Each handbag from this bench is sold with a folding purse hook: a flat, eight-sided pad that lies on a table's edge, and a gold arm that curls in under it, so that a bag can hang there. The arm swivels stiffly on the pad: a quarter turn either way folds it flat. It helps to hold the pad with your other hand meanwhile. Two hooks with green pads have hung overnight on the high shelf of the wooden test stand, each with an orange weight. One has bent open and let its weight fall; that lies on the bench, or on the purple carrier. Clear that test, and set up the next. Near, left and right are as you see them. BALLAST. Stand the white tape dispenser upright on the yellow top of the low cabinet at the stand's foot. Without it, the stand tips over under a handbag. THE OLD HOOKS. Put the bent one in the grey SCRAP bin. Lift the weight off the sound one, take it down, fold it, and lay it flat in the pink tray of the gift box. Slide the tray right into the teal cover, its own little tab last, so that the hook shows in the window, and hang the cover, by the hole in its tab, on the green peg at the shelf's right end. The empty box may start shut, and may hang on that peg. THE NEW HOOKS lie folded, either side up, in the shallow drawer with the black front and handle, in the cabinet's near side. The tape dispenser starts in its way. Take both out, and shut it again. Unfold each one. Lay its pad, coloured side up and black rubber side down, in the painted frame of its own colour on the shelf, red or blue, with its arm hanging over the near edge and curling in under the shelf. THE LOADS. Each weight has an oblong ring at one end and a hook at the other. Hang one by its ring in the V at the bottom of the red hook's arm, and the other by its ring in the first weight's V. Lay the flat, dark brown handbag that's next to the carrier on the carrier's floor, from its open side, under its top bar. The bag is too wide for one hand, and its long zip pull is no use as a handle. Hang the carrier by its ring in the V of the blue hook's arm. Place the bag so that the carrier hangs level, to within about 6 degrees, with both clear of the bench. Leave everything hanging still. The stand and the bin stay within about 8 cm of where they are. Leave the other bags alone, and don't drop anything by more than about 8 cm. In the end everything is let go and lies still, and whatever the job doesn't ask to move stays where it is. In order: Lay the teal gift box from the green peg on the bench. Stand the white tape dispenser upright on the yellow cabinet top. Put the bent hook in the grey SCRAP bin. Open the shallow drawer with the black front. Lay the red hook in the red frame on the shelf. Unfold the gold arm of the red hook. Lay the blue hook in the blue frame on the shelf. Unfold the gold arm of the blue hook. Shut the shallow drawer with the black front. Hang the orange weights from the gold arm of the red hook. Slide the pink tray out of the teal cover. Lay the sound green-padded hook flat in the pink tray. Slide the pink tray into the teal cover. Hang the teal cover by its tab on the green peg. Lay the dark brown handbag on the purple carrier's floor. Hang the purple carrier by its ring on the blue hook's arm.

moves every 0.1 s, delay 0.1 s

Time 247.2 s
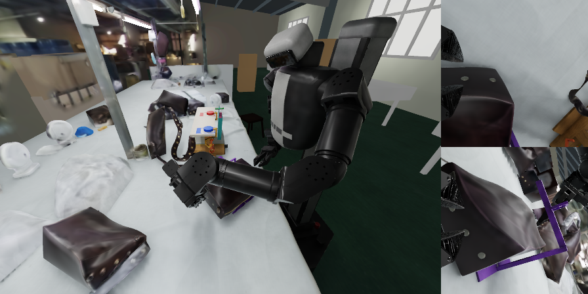C531 R550647442435517426433534566027e601582546 L479638379505576564574454549027e555573332

L507497503504497497500e504499495
L513493505508494494500e506497492
L518490506511492491500e509496489
L520487506512491489500e510495488
L521485506512491488500e510494488
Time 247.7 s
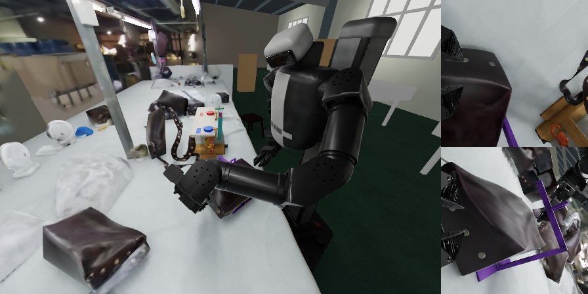C531 R550647442435517426433534566027e601582546 L486634382506565576562438548027e558572329

L520484506511493489500e509494489
L517487504508495491500e508496491
L510492503505497495500e505497494
L504497501502498498500e503499497
hold
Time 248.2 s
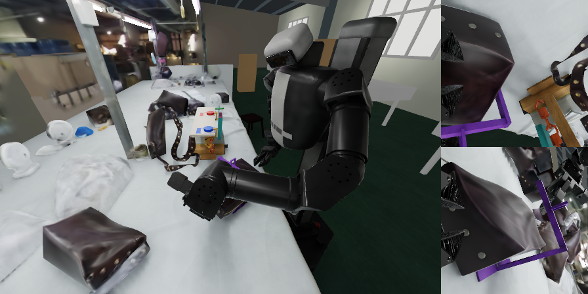C531 R550647442435517426433534566027e601582546 L492628384507554584550425544027e561570325

hold
hold
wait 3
L505500503502500498500e501501500
L517501510508499492500e504504499
L533502517514498485500e509507499
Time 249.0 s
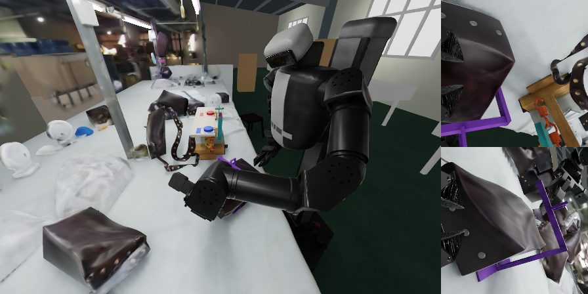C531 R550647442435517426433534566027e601582546 L494627386508548587546421540027e563571325

L544502519518496479500e513510498
L545497519520495476500e515511498
L540493516521494476500e515511498
L532491512519493478500e515509498
L523493506515494482500e513507498
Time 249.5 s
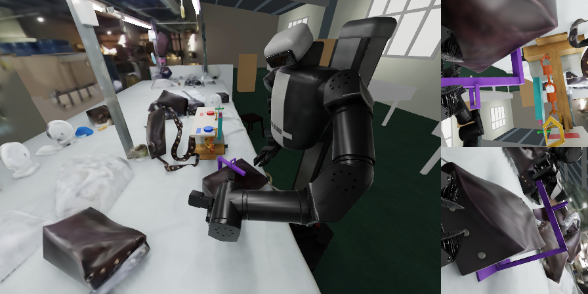C531 R550647442435517426433534566027e601582546 L513622397510509599510401508027e568575324

L513496502509496489500e508504499
L506500500504498495500e504502500
L502502499
hold
hold
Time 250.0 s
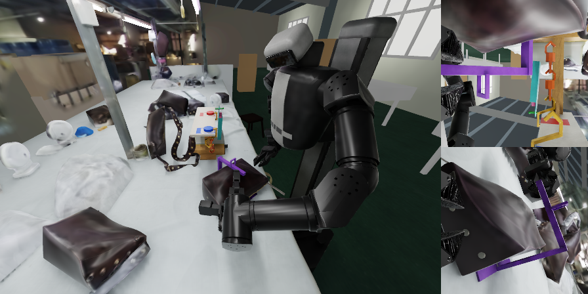C531 R550647442435517426433534566027e599579549 L517622397507500600500400500027e571577324

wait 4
R494495514502500503500e497494507
R479480544505500511500e488478522
R465459570508499520500e476461537
R463442571508495525500e466451540
R473437550505491523500e463453533
R485454526502491515500e472468520
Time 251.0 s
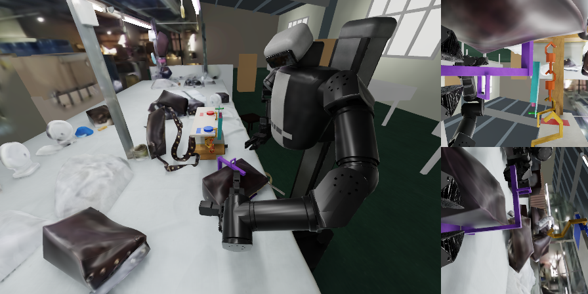C531 R536626468437503423423504563027e591567559 L517622397507500600500400500027e571577324

R495480508501495506500e487486508
R500496501
hold
hold
hold
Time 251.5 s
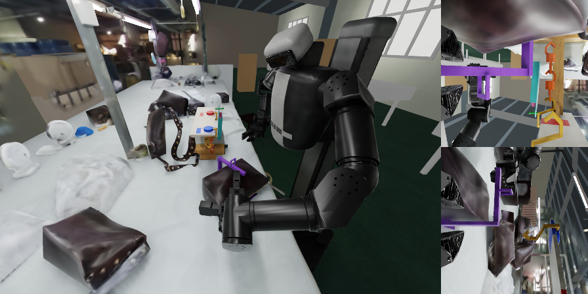C531 R534621471440500420420500560027e585560563 L517622397507500600500400500027e571577324

L501500506
L501501512
L501499516
L501499516
L502499515
L501499510
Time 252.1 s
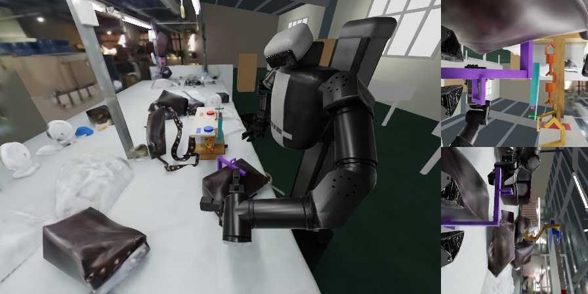C531 R534621470440500420420500560027e585560563 L517623404507500600500400500027e571578325

L501499508e498497499
L500499509e498496498
L502501508
L502500506
L501499504
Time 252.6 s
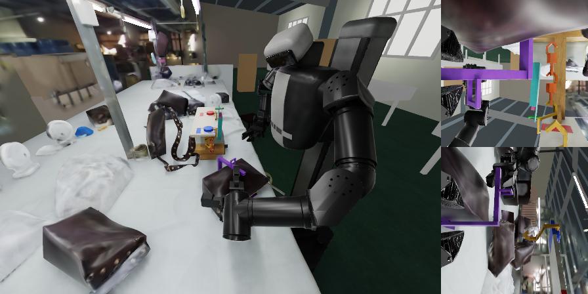C531 R534621470440500420420500560027e585560563 L517623407507500600500400500027e571578325

L500499504
L499499502500500500473
L499498501500500500473
L500498501500500500481
L500500500500500500487
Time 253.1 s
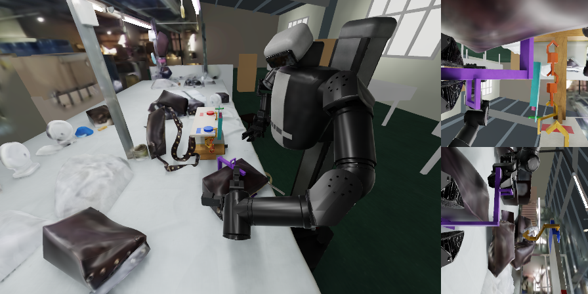C531 R534621470440500420420500560027e585560563 L517623408507500600500400500014e571579326

L500500500500500500487
L500499500500500500487
L500493500
L500488500
L499483500
